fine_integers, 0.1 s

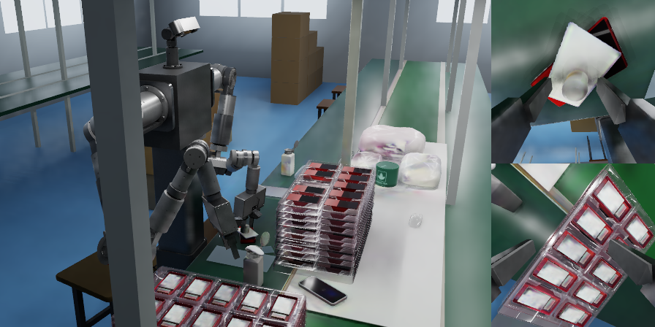R 381 -421 250, 30 0 -95, 61 -77 19, 80. L 240 102 44, -12 4 -99, -26 -97 0, 50. Camera 857 -1616 978, -32 88 -34, 94 34 0
38106,-42147,24979,28307,10159,4413,8000,23955,10226,4416,-30896,4041,1921,4959

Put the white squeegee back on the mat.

38197,-42231,25173,28298,10164,4420,8000,24062,10287,5703,-30950,4108,1769,5015
